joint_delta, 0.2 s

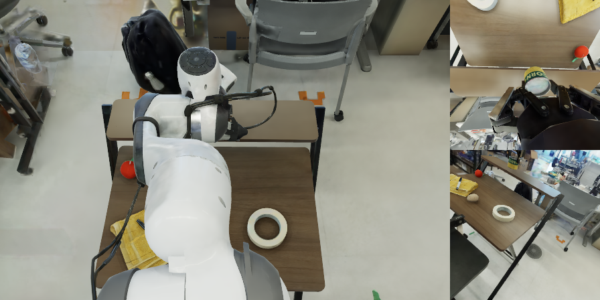R joints 11 52 -6 -70 6 137 -3, 816 90 208, 25 3 -97, -11 99 0, 64. Camera 245 2 1034, 51 3 -86, 5 -100 -1

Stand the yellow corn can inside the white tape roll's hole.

R502483499477498500499459
